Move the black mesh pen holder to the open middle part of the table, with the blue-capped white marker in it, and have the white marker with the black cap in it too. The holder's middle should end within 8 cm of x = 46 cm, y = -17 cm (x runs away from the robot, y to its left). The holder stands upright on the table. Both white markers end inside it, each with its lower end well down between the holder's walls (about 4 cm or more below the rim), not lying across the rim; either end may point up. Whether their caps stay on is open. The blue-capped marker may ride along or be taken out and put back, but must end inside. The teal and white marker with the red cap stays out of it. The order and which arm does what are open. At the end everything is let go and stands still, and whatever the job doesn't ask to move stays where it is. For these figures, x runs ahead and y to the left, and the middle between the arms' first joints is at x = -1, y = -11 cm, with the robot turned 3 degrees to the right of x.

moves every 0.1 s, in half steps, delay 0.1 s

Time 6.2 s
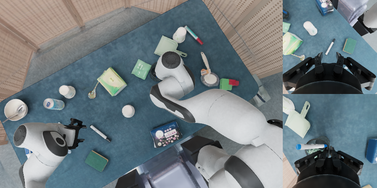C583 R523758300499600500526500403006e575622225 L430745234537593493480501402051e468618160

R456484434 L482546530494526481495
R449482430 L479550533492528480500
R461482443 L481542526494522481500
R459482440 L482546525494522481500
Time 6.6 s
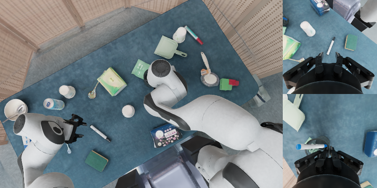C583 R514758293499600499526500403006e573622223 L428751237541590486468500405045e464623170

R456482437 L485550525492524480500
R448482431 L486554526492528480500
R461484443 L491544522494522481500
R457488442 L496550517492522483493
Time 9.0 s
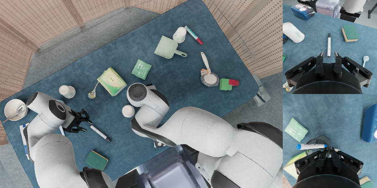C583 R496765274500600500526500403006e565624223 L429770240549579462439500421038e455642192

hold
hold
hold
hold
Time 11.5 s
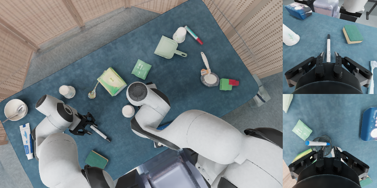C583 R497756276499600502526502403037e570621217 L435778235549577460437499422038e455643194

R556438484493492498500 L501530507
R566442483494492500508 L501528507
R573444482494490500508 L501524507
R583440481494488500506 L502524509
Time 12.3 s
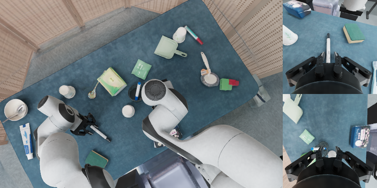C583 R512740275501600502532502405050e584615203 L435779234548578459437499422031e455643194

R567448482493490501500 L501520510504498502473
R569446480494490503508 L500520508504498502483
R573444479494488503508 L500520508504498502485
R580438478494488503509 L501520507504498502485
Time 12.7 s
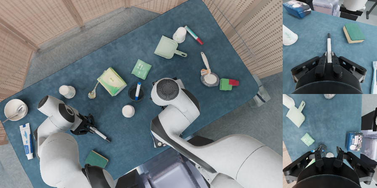C583 R523732274501600502536502407061e592614194 L435779235548578460437499422014e455643194

R566450480494490503500 L501520507504498502485
R580436478494486503509 L502496509508500506490
R596424477494484503509 L504472510514502512490
R614408476496482501517 L508434512523504522490
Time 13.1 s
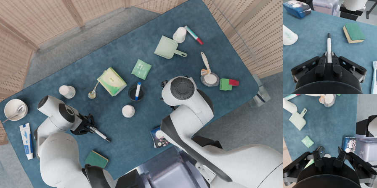C583 R533724273501600501540500408071e600615184 L434779235547579461437499423014e456641192

R628398477497480503508 L515394511528506531490
R611410476500482503513 L524374505530508535490
R592426475500484503505 L531368501528506537490
R570448476499486501500 L534382496527504532490
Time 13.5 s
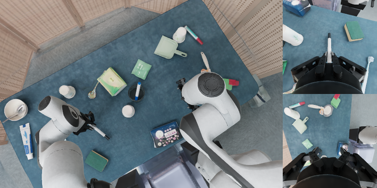C583 R548711272501600501545500411083e609618174 L435769240536588470434501425014e462633185

R545470481497488500500 L540398502526504531490
R527488486497490500500 L544410509524504529490
R516498488497492500500 L545420516523504528490
R512502489496492498500 L551428529523502528490
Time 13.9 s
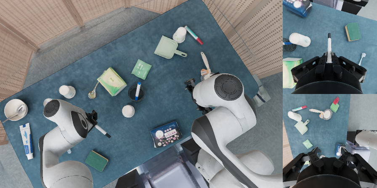C583 R553706271500600502547502412085e613621167 L441753244519596482430501428014e471621169

R510500491496494498500 L556436538522502526490
R510498493497494500500 L559440546523502525490
R509498495 L544456533518500519490
R507498496 L544458536518500519490
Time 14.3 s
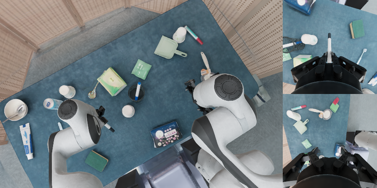C583 R554706270500600501549500413085e613622167 L449746251509599492428501430014e475618162

R503498494 L544458539519500521490
R499498496 L550452546520502522490
R497500497 L544460536516500518490
R496500498 L548458537519500518490
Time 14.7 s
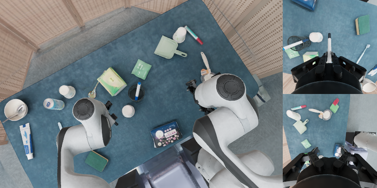C583 R555706270500600501550500413085e613622166 L457740259498600502426500433014e478617158

R496502498 L546458542520500519490
R496500498 L552454547523500522490
R496500498 L544462536518500516490
R497500500 L548460537521500516490
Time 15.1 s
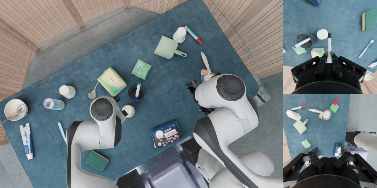C583 R555706270500600500550500413085e613622166 L465735266489599512425499434014e480616157

L548458543522500518490
L555454550525502521490
L545462540519500515490
L549460544521500516490
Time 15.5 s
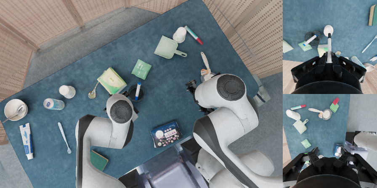C583 R555706269500600500550500413085e613622166 L473731273481596522423499437014e482616156

L547458551523500517490
L554454559527500521490
L545462549522500515490
L545470549522500515490
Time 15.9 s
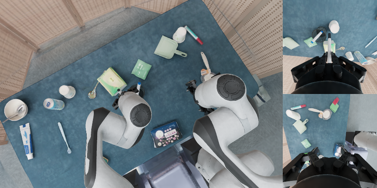C583 R555706269500600500550500413085e613622166 L480726278474591532421499438014e483616156

L542478548522500515490
L539484548522500515490
L538488547519500512490
L527490538515498508490
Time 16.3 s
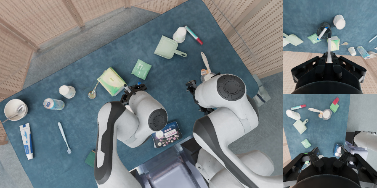C583 R555706269500600500550500413085e613622166 L487723283467585542420498441014e484616157

L517500530514498506490
L509506522512496508490
L508512517512498508490
L509514516514498506490
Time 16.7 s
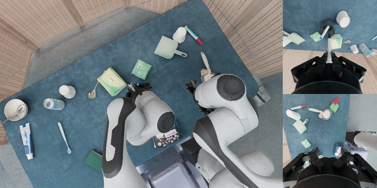C583 R555706269500600500550500413085e613622166 L490724285464581547419498441014e485617159

L509512513513498505490
L509512510513498505490
L508512509513498505490
L507506507508498503490
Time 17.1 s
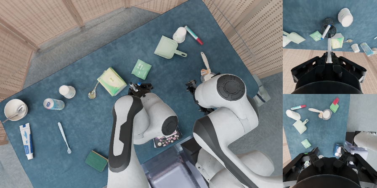C583 R555706269500600500550500413085e613622166 L491727286462577551418498442014e485617161

L503502506506496500490
L498498507506496500490
L495494507506496500490
L495494507
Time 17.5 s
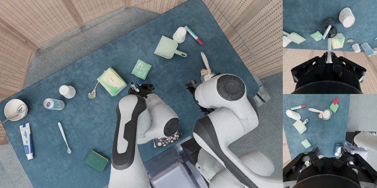C583 R555706269500600500550500413085e613622166 L492728286462577552418499442014e485618162

L495494507
L495494507
L497494506
L497496506
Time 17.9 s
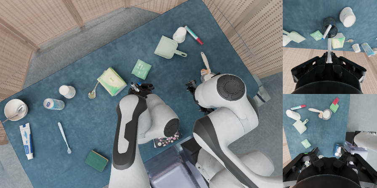C583 R555706269500600500550500413085e613622166 L492727286462576553419500441014e485618162

L496496504
L496496504
L497498503
hold
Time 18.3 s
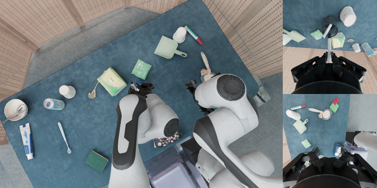C583 R555706270500600500550500413085e613622166 L492727287462576553419500441014e485618162

hold
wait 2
L504520499
L510538496
L514560495
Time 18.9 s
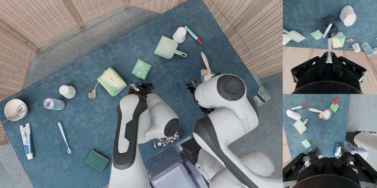C583 R555706270500600500550500413085e613622166 L492728287461575553419500441014e486618163

L517574492
L517580489
L516582491
L513580491
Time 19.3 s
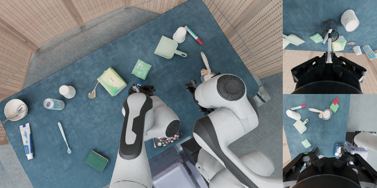C583 R555706270500600500550500413085e613622166 L494739285461575553419499441014e486620169

L512578492
L509566495
L509554498
L506536500
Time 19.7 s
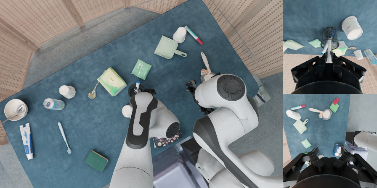C583 R555706270500600500550500413085e613622166 L496749283461575553419499441014e487623175

L504520502
L503508503501498499518
L503502503501498499518
L501500501500500500518
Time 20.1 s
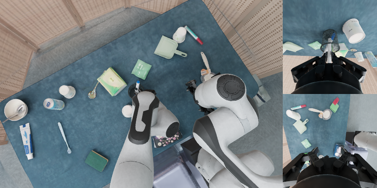C583 R555706270500600500550500413085e613622166 L496752283461575553419499441022e487624177

L503502500499500499510
hold
hold
hold
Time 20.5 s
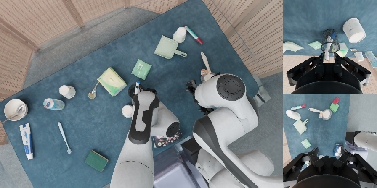C583 R555706270500600500550500413085e613622166 L496752284461575553419499441032e487624177

hold
hold
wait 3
L505482493
L510462488
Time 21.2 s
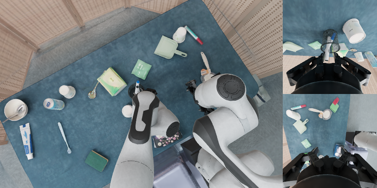C583 R555706270500600500550500413085e613622166 L496752283461576552420499440032e487624177

L518428478500502500505
L524396467501502501505
L526374454503502503519
L522364441503502503515
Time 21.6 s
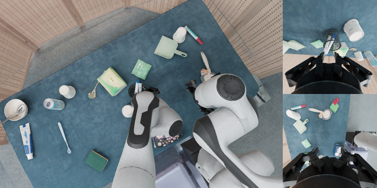C583 R555706270500600500550500413085e613622166 L501743283463577552420501441040e487621171

L511378438503500506520
L503398438501500507512
L494436449498500507508
L489468458498500507500
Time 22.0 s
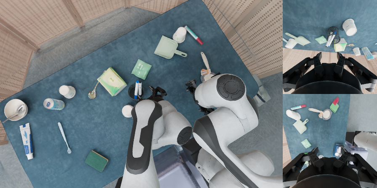C583 R555706270500600500550500413085e613622166 L504727279463576553419502441060e488617159

L486490467497500506500
L486498473497500506500
L487498477
L487496480
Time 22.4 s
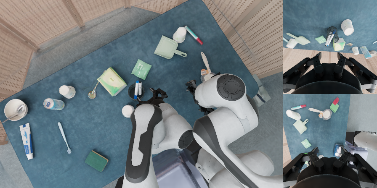C583 R555706270500600500550500413085e613622166 L504726277463576553419501441060e488616155

L489494483
L493492487
L496492493
L499496496
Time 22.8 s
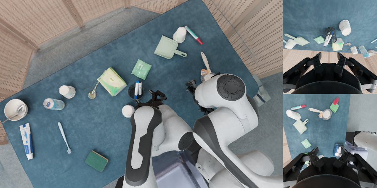C583 R555706270500600500550500413085e613622166 L503725275461576552419499441060e488616153

hold
hold
L500504503
L498502504
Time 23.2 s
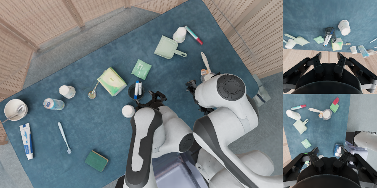C583 R555706270500600500550500413085e613622166 L503725274461576553419499441060e488615152

L500502506
L501502504
L501502504
L504502504
L504502504
L503502503
L501502504
L501502504
L501502504
L501502504
L501502504
L501500504
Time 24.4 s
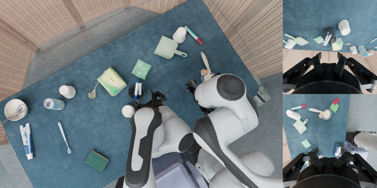C583 R555706270500600500550500413085e613622166 L502725275461576552419499441060e488615153

hold
hold
hold
hold
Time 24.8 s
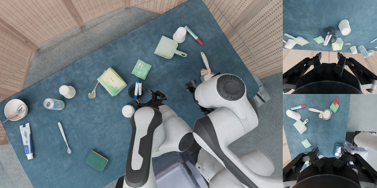C583 R555706270500600500550500413085e613622166 L503725275461576552419499441060e488616153

hold
hold
hold
hold
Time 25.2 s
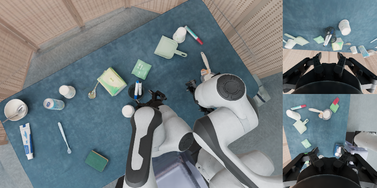C583 R555706270500600500550500413085e613622166 L503725275461576552419499441060e488616153

hold
hold
hold
hold
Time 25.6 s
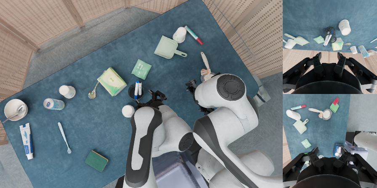C583 R555706270500600500550500413085e613622166 L503725275461576552419499441060e488616153

hold
hold
hold
hold
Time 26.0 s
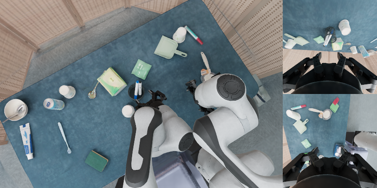C583 R555706270500600500550500413085e613622166 L503725275461576552419499441060e488616153

done
